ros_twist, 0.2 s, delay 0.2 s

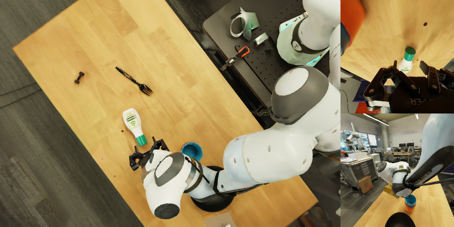R 645 -26 73, -9 -52 -85, 99 -14 -2, 65. Camera 545 -34 1166, -3 -3 -100, -81 58 1

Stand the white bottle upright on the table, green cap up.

twist: {linear: {x: 0.000, y: -0.011, z: -0.014}, angular: {x: 0.00, y: -0.02, z: 0.00}}
gripper: {position: 0.064}
